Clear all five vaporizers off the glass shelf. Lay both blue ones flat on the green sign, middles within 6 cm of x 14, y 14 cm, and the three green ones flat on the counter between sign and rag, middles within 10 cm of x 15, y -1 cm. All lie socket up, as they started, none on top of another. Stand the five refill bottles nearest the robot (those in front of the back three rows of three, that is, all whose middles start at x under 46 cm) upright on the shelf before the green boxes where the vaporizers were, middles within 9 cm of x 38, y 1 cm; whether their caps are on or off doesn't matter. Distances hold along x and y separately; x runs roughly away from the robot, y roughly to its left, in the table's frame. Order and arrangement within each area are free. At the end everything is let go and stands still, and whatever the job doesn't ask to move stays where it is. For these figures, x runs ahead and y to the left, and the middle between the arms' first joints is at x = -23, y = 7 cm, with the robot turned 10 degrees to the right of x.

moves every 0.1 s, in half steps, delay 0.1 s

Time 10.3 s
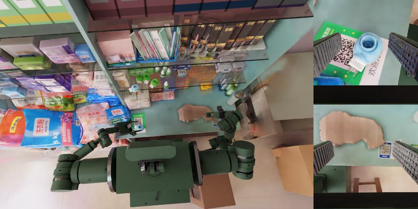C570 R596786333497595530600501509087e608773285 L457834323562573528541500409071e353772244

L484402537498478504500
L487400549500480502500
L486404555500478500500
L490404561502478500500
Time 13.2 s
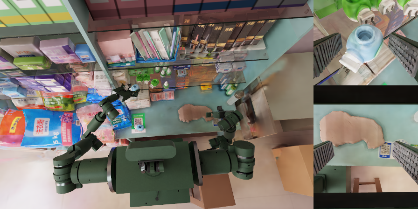C570 R596786333497595530600501509087e608773285 L456776383539570560584500445071e384765290

L505518508
L504512506
L502506502500500500480
L500502500500500500480
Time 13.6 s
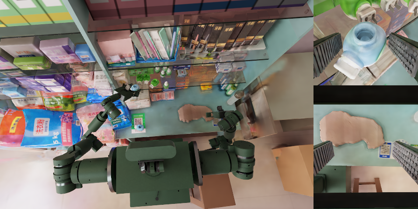C570 R596786333497595530600501509087e608773285 L457779384539570560584500445069e384765289

L500500500500500500485
L500500500500500500493
L500500500500500500493
L500500500500500500493
L500492500
L500482500
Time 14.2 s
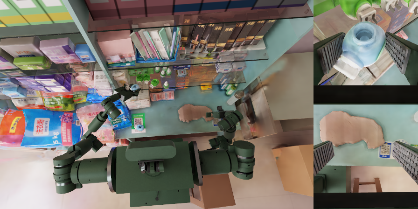C570 R596786333497595530600501509087e608773285 L457779384539570560584500445059e384766289

L502470476
L503462450
L506460438500516500490
L507456432500534500490
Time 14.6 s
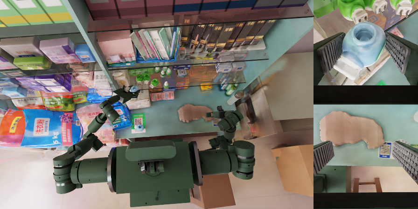C570 R596786333497595530600501509087e608773285 L458773377540571558582500443059e384765290

L503454432502536500490
L503456432502536500490
L502476464500520500490
L500494494
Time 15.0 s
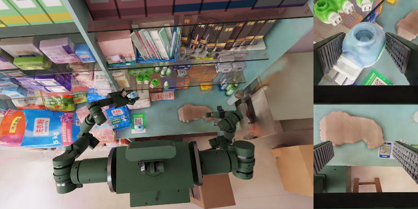C570 R596786333497595530600501509087e608773285 L459764362554570546565500424059e378762292

hold
hold
L504506500e498502498
L514524499500508502490e491504491
L524550494500516502490e481508485
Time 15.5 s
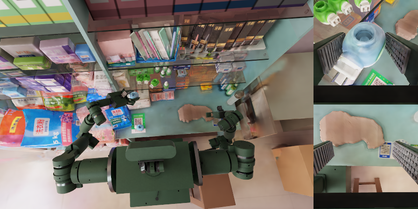C570 R596786333497595530600501509087e608773285 L460765362555571545563501423059e377762292

L531574488498522502490e471510478
L535598480498526504490e466510476
L534614474498526502490e460510469
L526628468496526500490e456508467
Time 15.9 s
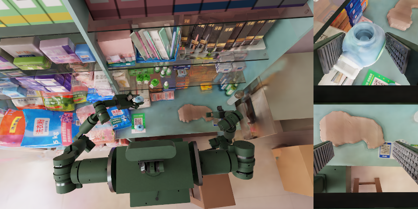C570 R596786333497595530600501509087e608773285 L468782359561571535548501413059e370764287

L514638465496524500490e456506465
L503642462496520500490e456504463
L489640461498514498490e456502463
L474634462500510498490e456500463
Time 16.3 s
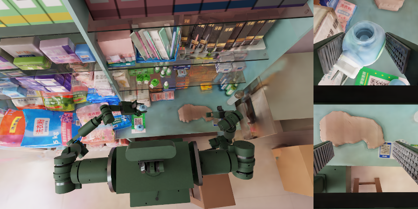C570 R596786333497595530600501509087e608773285 L471812351567571522533499405059e361765280

L464626464500506500490e462498467
L458610469500504500490e468496472
L458592473502502500490e474496476
L463566482e479496483
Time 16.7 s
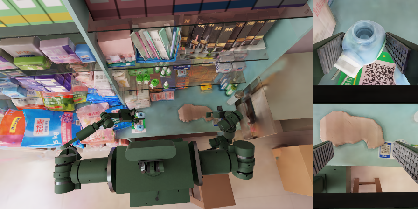C570 R596786333497595530600501509087e608773285 L464838345569570520528500404059e353765273

L477538488e489498491
L492514495e498500498
hold
hold
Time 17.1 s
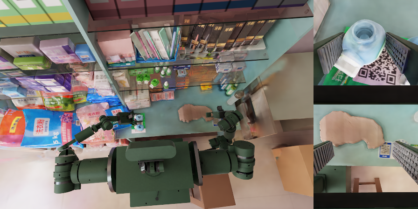C570 R596786333497595530600501509087e608773285 L460845343569570520528500404059e351764271

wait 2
L500506500
L500512500
L500510500e517518483
L500506500e519520479
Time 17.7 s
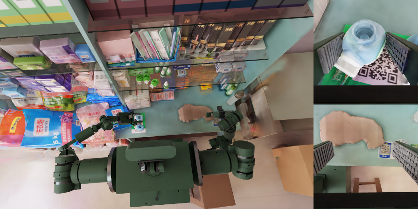C570 R596786333497595530600501509087e608773285 L459846343569570520528500404059e351765270

L502502500500498500515
L502500500500500502515
L500500500500500500513
L500500500500500500505
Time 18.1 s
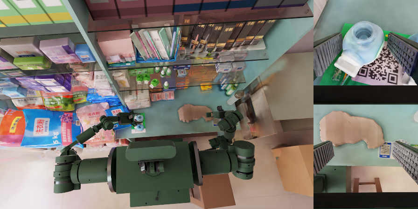C570 R596786333497595530600501509087e608773285 L460847343568570520528500404069e353767268

hold
hold
hold
L496480500500492502500
L492460499498486506500
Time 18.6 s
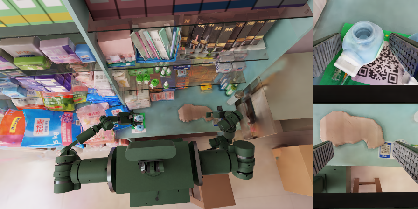C570 R596786333497595530600501509087e608773285 L459846343568571521530500405071e354768267

L492440501495478508500
L493422508497470510500
L497422510495468510500e548532473
L501420514495466510500
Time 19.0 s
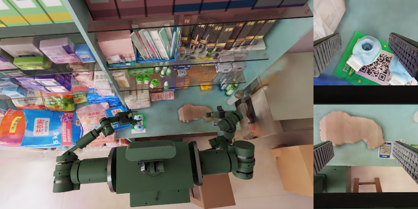C570 R596786333497595530600501509087e608773285 L457832344557576531548500412071e357771262

L507420520495466508470
L509420523493468508470
L512420531494468506478
L514420537496468506500
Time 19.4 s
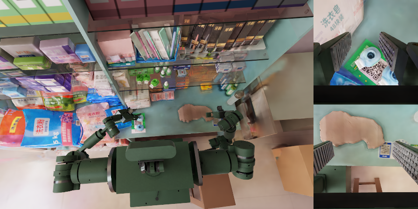C570 R596786333497595530600501509087e608773285 L457815348541582540569500428040e373776266

L513420539496468506506e610492557
L515422543494468504500e615482556
L519422547494466502500
L517422553496466502500
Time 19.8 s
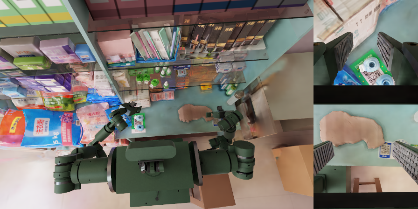C570 R596786333497595530600501509087e608773285 L459799356526586544586500448039e395773278

L516426557496468502500
L514428559494466502500
L512430565496466502500e576428557
L511428569498466500500
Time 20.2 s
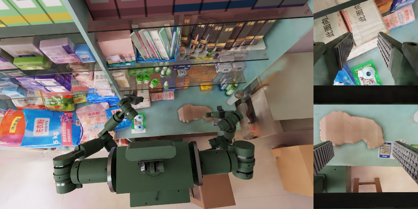C570 R596786333497595530600501509087e608773285 L462784369513588545596500473039e413760292

L506444561498470500500
L504450556498476500500
L501466544498482500500e505444540
L502474532500488500500e492456534
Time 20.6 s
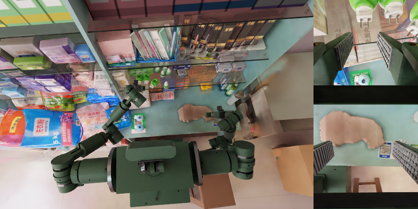C570 R596786333497595530600501509087e608773285 L463773382503589545600500494039e423746301

L497486518502494502500
L500496504
hold
hold
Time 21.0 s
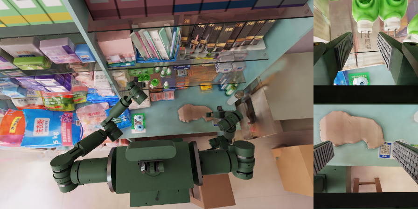C570 R596786333497595530600501509087e608773285 L463771385500589545600500498039e422741305

hold
L500508506
L499516514
L499520516
L499520514e479496513
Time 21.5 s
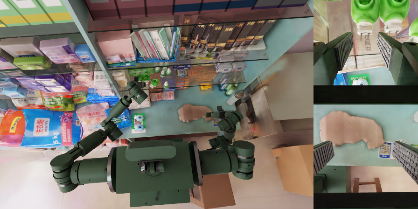C570 R596786333497595530600501509087e608773285 L463773387500589546600500498039e421741305

L499520514e477494515
L497518516
L499514512
L499510508
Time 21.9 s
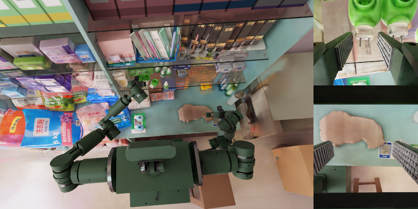C570 R596786333497595530600501509087e608773285 L463777390500589546600500498039e418741307

L500504504498500500480
L500500500498500500480e492496505
L500500500500500500486e492498503
L498500500502500500494
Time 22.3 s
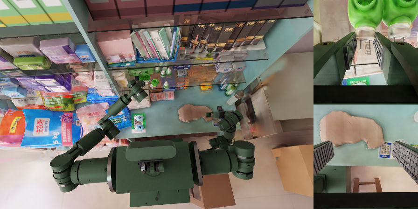C570 R596786333497595530600501509087e608773285 L463778390500589545600500498026e418740307

L500500500500500500494
L500500500500500500494
L500490496500500500504
L498482494
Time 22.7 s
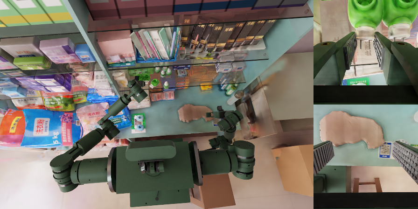C570 R596786333497595530600501509087e608773285 L463778390500589545600500499026e417740307

L500470476
L497462456
L503454432502518500500e480512501
L508446412502534500500e472516500
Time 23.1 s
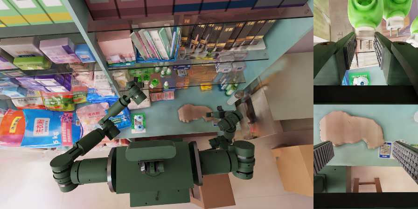C570 R596786333497595530600501509087e608773285 L462771382502589545600500496026e418740307

L506444408500536500500
L508444408500536498500
L508444408502536498500
L508446406500538500500
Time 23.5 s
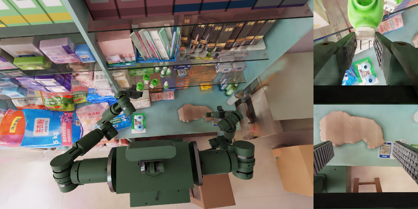C570 R596786333497595530600501509087e608773285 L464758362514589543595500469026e415742307

L505468450500522500500
L502492494
hold
hold
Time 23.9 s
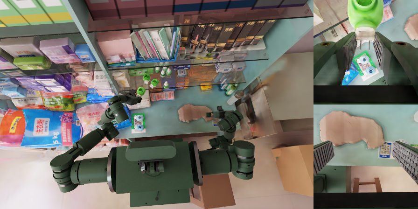C570 R596786333497595530600501509087e608773285 L465753353519589540590500456026e417742307

L502508500e498506498
L510528505500504500500e491520491
L520558507498508500500e483536481
L526586508498512500500e478552470
L532610506498516502500e471564460
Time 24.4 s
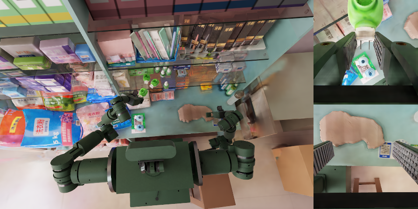C570 R596786333497595530600501509087e608773285 L468762355522589539588500452026e414747304

L534634496496520502500e467570450
L533650484498522502500e462574437
L534662468498524502500e461574427
L535664450498528502500e461568421
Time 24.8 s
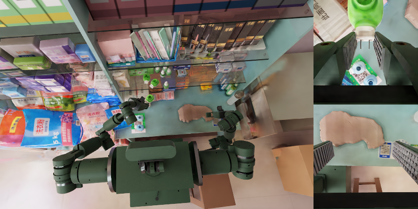C570 R596786333497595530600501509087e608773285 L477791354527590535579500438026e407762292

L533664432498530502500e462562415
L532654418500530502500e464554413
L528638408500528500500e467544418
L524618405500526500500e469534426
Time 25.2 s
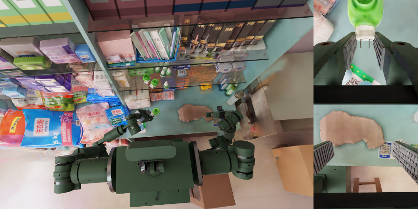C570 R596786333497595530600501509087e608773285 L485825339534590528563501422026e399775275

L522594413500524500500e476524438
L517568431498518498500e483516453
L509538456498510498500e490508471
L503512482e497502490
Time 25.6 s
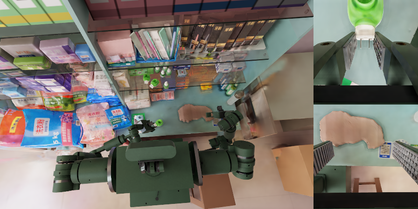C570 R596786333497595530600501509087e608773285 L489843324539589523550500413026e394780263

hold
hold
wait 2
L500508500
L500516500
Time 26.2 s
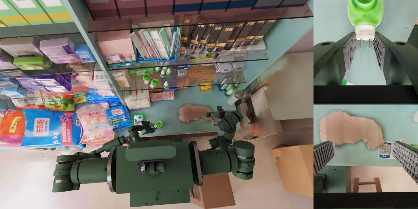C570 R596786333497595530600501509087e608773285 L490844322540589522549500413026e394780261

L500516500e526508464
L500512500e535510452
L502506494498498500516
L500500498500498500516
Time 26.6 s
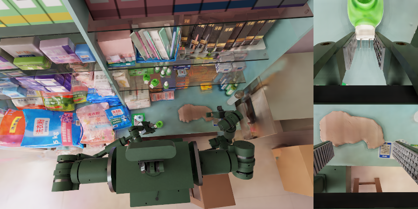C570 R596786333497595530600501509087e608773285 L489847322539589522549500413027e398781256

L500498500500500500513
hold
hold
hold
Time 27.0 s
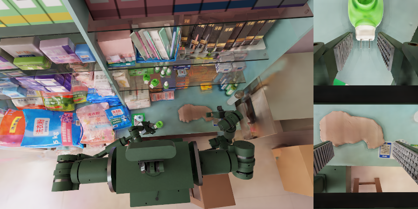C570 R596786333497595530600501509087e608773285 L489847322539589522549500413039e399781256

hold
L496476500498504504500
L492454497498506506500
L485422511495510510500e547490521
L479400521493512514500e569480541
L486392535495508510500
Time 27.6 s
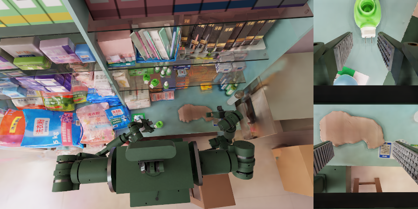C570 R596786333497595530600501509087e608773285 L486834323533593516543500410039e405779261

L485396547497506508500
L484402555498502506500
L486404563498498506500e551448570
L487408571500494504500e544446567
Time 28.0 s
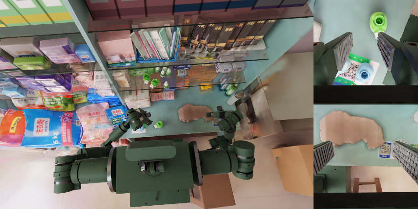C570 R596786333497595530600501509087e608773285 L481812333527595512541500409039e415770276

L491412574500492500500
L491416578502486498500
L493418582504482496500
L496424584504478494500e498440564
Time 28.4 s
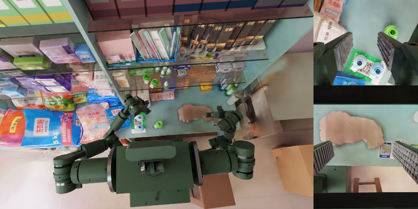C570 R596786333497595530600501509087e608773285 L479794349526595515548500412039e422758290

L498426588505474492500e490440561
L502430586509472493500
L509434583511468491500
L510450565509472491500
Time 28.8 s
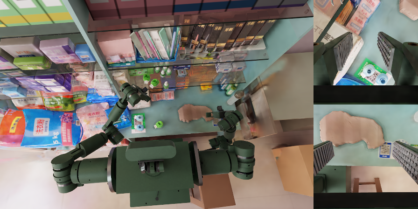C570 R596786333497595530600501509087e608773285 L479779368528593525566501425039e422747300

L511464551509476493500e486476523
L508476535506482494500e476484522
L504482524504488496500
L503492512502494498500
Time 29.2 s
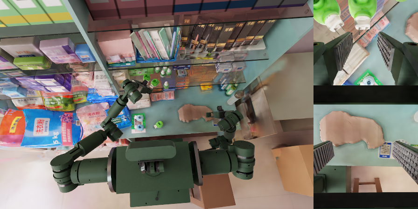C570 R596786333497595530600501509087e608773285 L481771378528590535577500437039e421743304

hold
hold
hold
L504508504
L505516510500502500500
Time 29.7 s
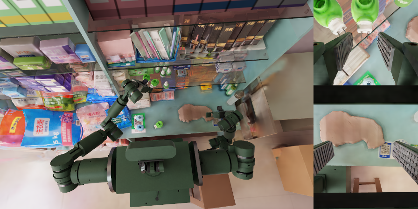C570 R596786333497595530600501509087e608773285 L482771379528589536578500438039e421742305

L507520513
L507520513e479496513
L507520511e475494514
L505518512
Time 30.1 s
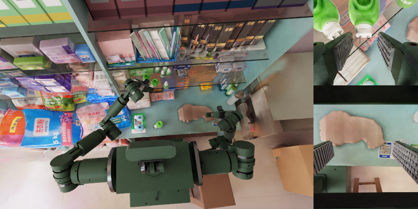C570 R596786333497595530600501509087e608773285 L484775382528589535578500437039e419742306

L505514508
L506510506
L504506502500502500480
L500500500500502500480e490498505
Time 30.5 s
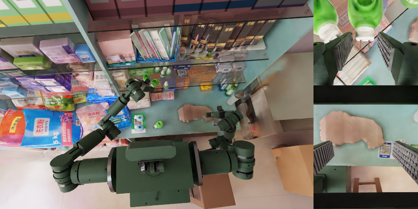C570 R596786333497595530600501509087e608773285 L485778383528589535578500437037e418741306

L500500500500500500486e492496505
L498500502500500500494
L500500500500500500494
L500500500500500500494
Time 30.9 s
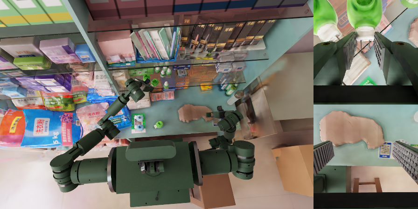C570 R596786333497595530600501509087e608773285 L485778384528589535577500437026e417741307

L500492496500500500504
L500482494
L502470476
L503462456
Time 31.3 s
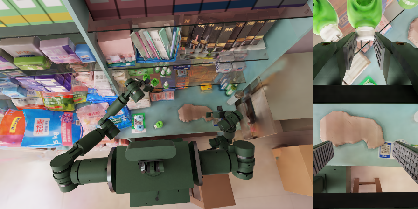C570 R596786333497595530600501509087e608773285 L485775382528589535577501437026e417740307

L506460440500518500500e484500507
L507458432500534500500e473496512
L502458434500536500500
L505458430500536500500
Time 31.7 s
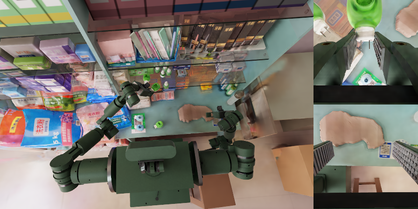C570 R596786333497595530600501509087e608773285 L486766368534589530566500425026e415740308

L503476462500518500500
L500494496
hold
hold
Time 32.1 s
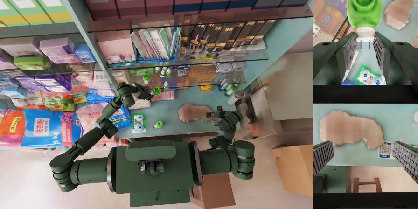C570 R596786333497595530600501509087e608773285 L486762361537589525556500417026e414740309

hold
L502512502e494508498
L503544508502502498500e481524491
L503588512e465546482
L501628508500504502500e456558473
L500658496500508504500e446566462
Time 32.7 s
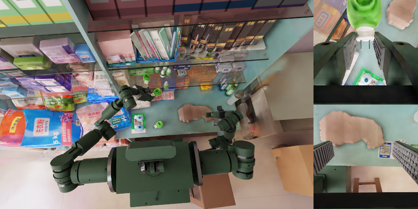C570 R596786333497595530600501509087e608773285 L488776364538589526555501417026e409747305

L497680478500510502500e439572452
L493690453500514502500e436572442
L489690429498516504500e438566436
L490672415498516502500e444554438
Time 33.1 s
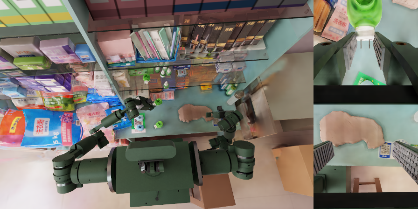C570 R596786333497595530600501509087e608773285 L488814357540589523547502412026e397761295

L490646411496516500500e450542443
L489610421496512500500e463528455
L491564449498506500500e478516472
L495524480e493506491
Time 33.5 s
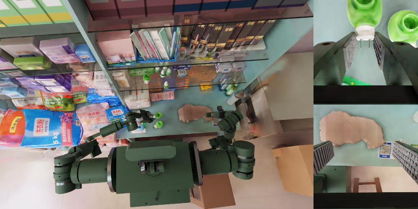C570 R596786333497595530600501509087e608773285 L486842341542589518538500408026e387770285

L500504498
hold
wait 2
L500508500
L500516500
